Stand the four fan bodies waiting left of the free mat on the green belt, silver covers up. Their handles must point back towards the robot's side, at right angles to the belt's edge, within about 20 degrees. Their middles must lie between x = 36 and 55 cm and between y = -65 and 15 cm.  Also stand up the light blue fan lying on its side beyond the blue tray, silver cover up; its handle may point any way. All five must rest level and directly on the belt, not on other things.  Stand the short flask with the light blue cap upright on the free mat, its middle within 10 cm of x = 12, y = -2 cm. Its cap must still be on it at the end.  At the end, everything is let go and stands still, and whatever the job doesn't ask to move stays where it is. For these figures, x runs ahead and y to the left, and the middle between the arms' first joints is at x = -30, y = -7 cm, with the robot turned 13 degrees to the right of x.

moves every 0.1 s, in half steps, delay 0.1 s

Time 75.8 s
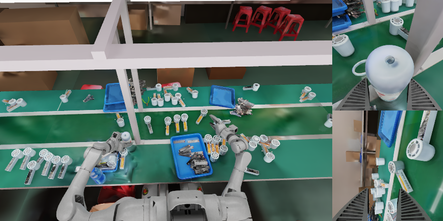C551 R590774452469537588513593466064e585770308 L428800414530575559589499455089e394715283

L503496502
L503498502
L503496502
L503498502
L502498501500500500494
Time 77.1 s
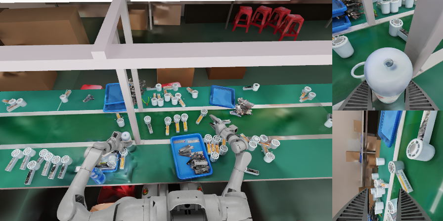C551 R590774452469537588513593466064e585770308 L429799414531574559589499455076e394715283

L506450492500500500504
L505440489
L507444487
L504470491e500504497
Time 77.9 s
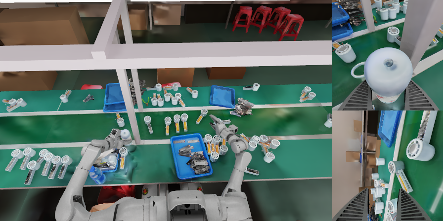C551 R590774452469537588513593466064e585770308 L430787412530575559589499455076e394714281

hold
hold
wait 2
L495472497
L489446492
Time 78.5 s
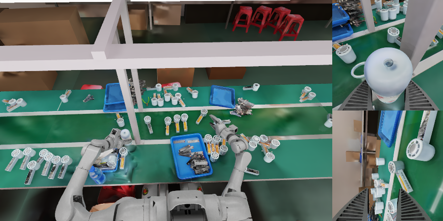C551 R590774452469537588513593466064e585770308 L430786412531574559590499455076e394713281

L489436487
L494440481
L500440476
L507442470
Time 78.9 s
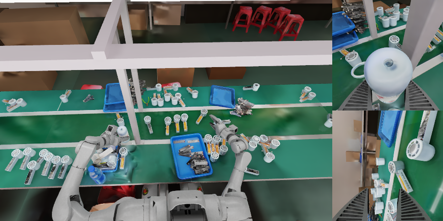C551 R590774452469537588513593466064e585770308 L427772410530574560590499456076e393710279

L522464459
L536484450e500502473
L546512449e502510470
L547540452
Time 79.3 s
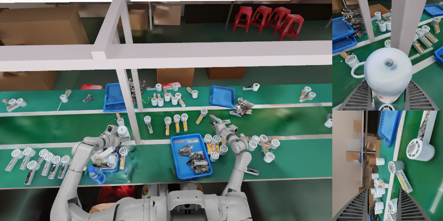C551 R590774452469537588513593466064e585770308 L432764403531573561590499455076e393710275

L549546456
L547542462
L548542463e504506471
L553542464e501490471
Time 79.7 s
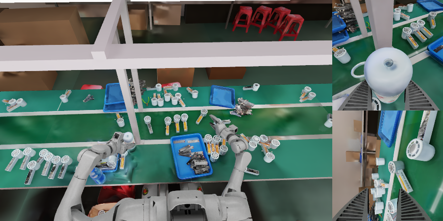C551 R590774452469537588513593466064e585770308 L442771395530574560590499455076e394717270

L553546464
L556542464
L557536469e499488487
L559532473e497474490
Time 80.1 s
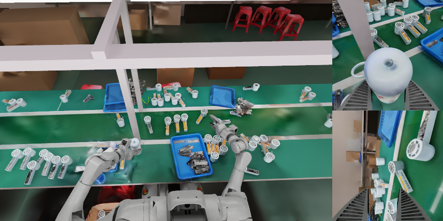C551 R590774452469537588513593466064e585770308 L452779388530574560590499455076e395717266

L561536470
L564532469
L564522477
L564520482e495480528
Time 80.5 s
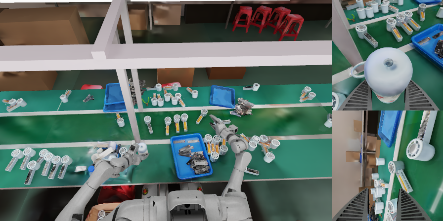C551 R590774452469537588513593466064e585770308 L465785383530574559590499456076e394715267

L567516486e494476540
L566516483
L564508489
L562506493
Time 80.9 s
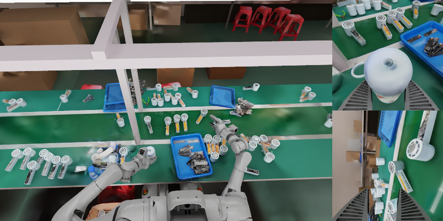C551 R590774452469537588513593466064e585770308 L479790379531575559590498456076e394712274

L537498500e503510537
L526500504e505536523
L531504505
L529500508
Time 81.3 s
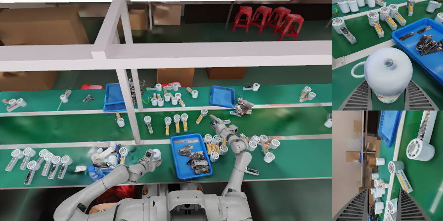C551 R590774452469537588513593466064e585770308 L487794376531576558589498455076e394713282

L517498510e506538512
L507502510e508546499
L505508506
L502514501
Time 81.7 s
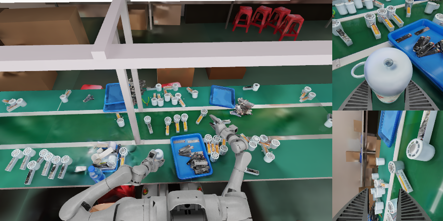C551 R590774452469537588513593466064e585770308 L491795377531574559589499455076e395719285

L500514500
L501512498
L501512498e505522494
L500512500e506522492
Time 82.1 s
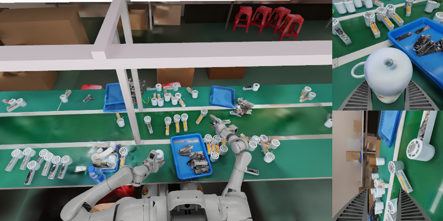C551 R590774452469537588513593466064e585770308 L491797377531574559589499455076e396721284

L498514499
L500510497
L500506497
L497504500
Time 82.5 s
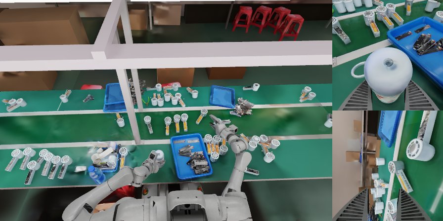C551 R590774452469537588513593466064e585770308 L492799377531574559589499455076e396724284

L497502500
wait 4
L500502500500500500518
L500500500500500500518
L500500500500500500512
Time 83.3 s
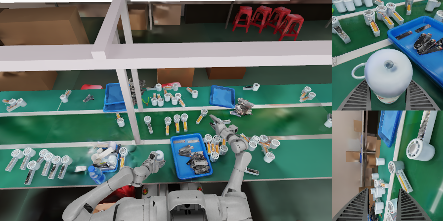C551 R590774452469537588513593466064e585770308 L492799377531574559589499455086e396724284

hold
hold
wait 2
L492480484
L483460468
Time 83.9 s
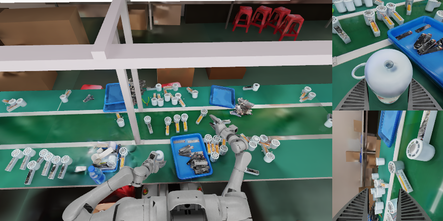C551 R590774452469537588513593466064e585770308 L491797377530574560590499456092e396723282

L483462448
L484470440496502499500
L476478441493502500500
L465482450493498500500
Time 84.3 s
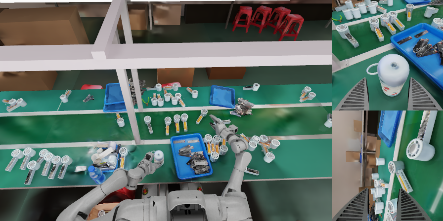C551 R590774452469537588513593466064e585770308 L485787371530573561590500456092e395718272

L450494467493494500500
L443504476493492500500
L438508490493490500500e503480458
L438510500493490500500e499468470
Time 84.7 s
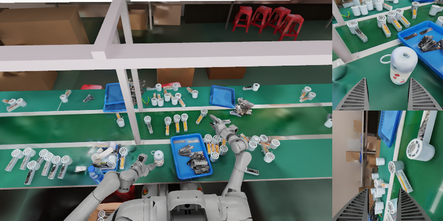C551 R590774452469537588513593466064e585770308 L474784367527575560592500460092e396719259

L437510506492490501500
L436504513493490503500
L440496518494490501500
L441492524494490501500e490460510
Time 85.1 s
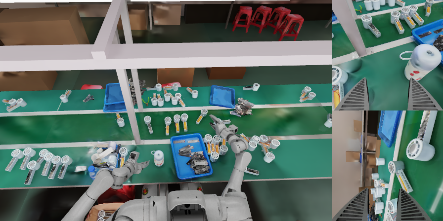C551 R590774452469537588513593466064e585770308 L461784370522578559594499467092e396714256

L442490530496490502500e489452519
L447494526493492503500
L449492527494492501500
L443490531496492502500
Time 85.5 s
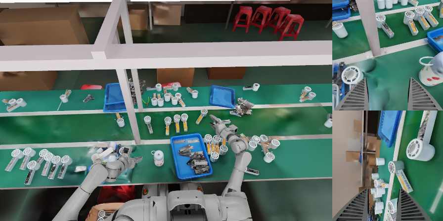C551 R590774452469537588513593466064e585770308 L449782376517580558597499474092e394707259

L443490531496492502500
L442492532496490502500
L447494529496490502500
L454494523496492502500
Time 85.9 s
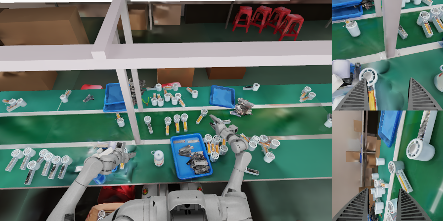C551 R590774452469537588513593466064e585770308 L437781382512582556598499481092e393703263

L463496520498494503500
L479496512
L484498508
L481498509498498499500e500482507
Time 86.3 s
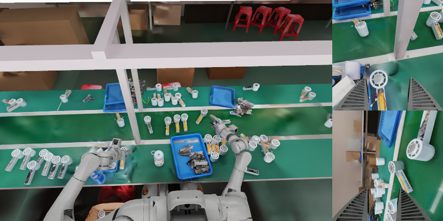C551 R590774452469537588513593466064e585770308 L431780385509583556599500485092e393701266

L480498510497496500500e499480509
L487506505
L491502506
L491498506
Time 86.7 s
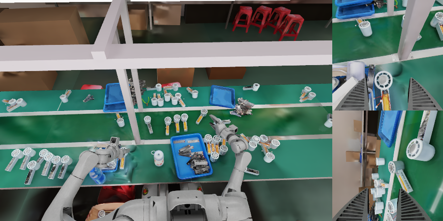C551 R590774452469537588513593466064e585770308 L427780387507583555599500487092e393699267

L489500505500498500500
L491500506
L491500506
L494498505499498502500
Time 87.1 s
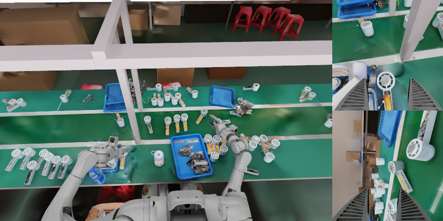C551 R590774452469537588513593466064e585770308 L425780387507583555599499488092e393698267

hold
hold
hold
hold
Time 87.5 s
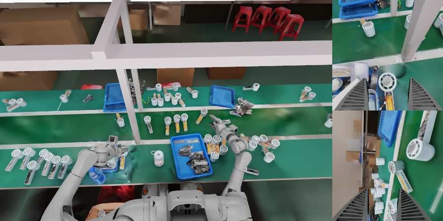C551 R590774452469537588513593466064e585770308 L425779388506584555599500489092e393698269

L499526504500500500494
L499552509500500500494
L497558510500500500488
L497550510501498498488
L499530509501498498490
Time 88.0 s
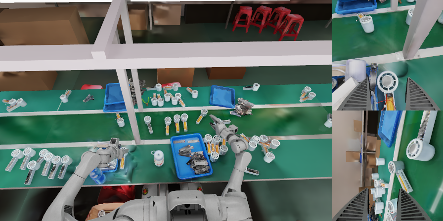C551 R590774452469537588513593466064e585770308 L424789390506584555599500489078e393699270

L500524507
L499526509e500518507
L500524507e500522507
L498500513
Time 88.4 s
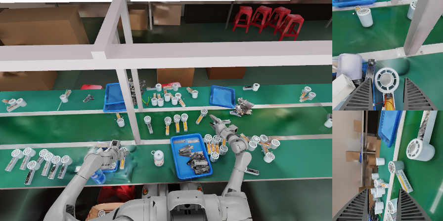C551 R590774452469537588513593466064e585770308 L425796390506584554599499489071e393701271

L497502510
L497508508
L498508506
L498508506e500522503
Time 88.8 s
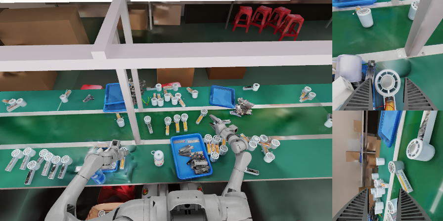C551 R590774452469537588513593466064e585770308 L424798391506584554599499489071e393703272

L498508506e502528501
L496498512
L499502509
L499504504
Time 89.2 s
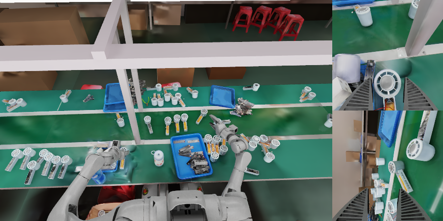C551 R590774452469537588513593466064e585770308 L425800392506584554599499489071e393706272

L498500503e500516500
L498498503e501514498
L498494506
L498498503
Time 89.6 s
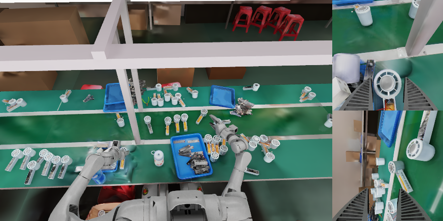C551 R590774452469537588513593466064e585770308 L425800392506583555599499489071e393708272

hold
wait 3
L500500500500500500492
L500500500500500500492
L500500500500500500484
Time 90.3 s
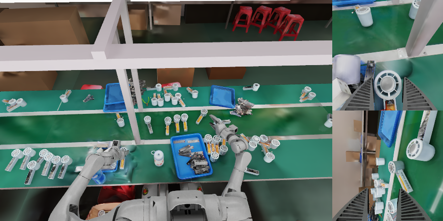C551 R590774452469537588513593466064e585770308 L424800393506583555599500489064e393708272

L501500498500500500484
L501500498500500500484
L500500500500500500492
L500500500499500502492
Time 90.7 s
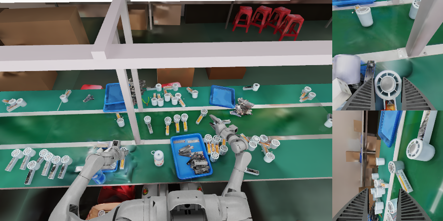C551 R590774452469537588513593466064e585770308 L424800393506583555599500489061e393708272

L506478499499500502492
L510456500
L513444502
L514444501e499492502
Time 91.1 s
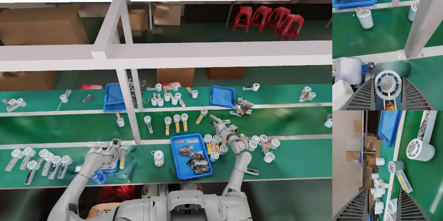C551 R590774452469537588513593466064e585770308 L425795392506584554599500490061e393706273

L509466501e499498502
L503484507
L503496502
hold
